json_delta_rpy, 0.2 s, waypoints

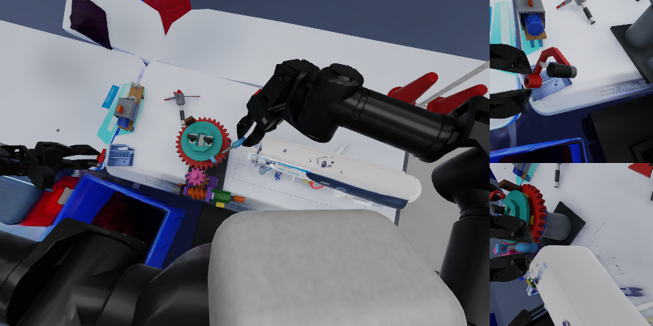R 343 112 215, -35 33 -88, -70 -72 0, 16. L 205 595 72, 32 -40 -86, -88 20 -43, 22. Camera 149 58 863, 20 5 -98, 24 -97 0

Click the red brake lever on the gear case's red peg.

{"right": {"position": {"x": 0.3, "y": 0.1, "z": 0.0}, "rotation": {"roll": 0.0, "pitch": 0.1, "yaw": 0.0}, "grip": 0.00}, "left": {"position": {"x": 2.8, "y": -20.5, "z": 3.6}, "rotation": {"roll": -3.1, "pitch": -1.0, "yaw": -0.4}, "grip": 0.09}}
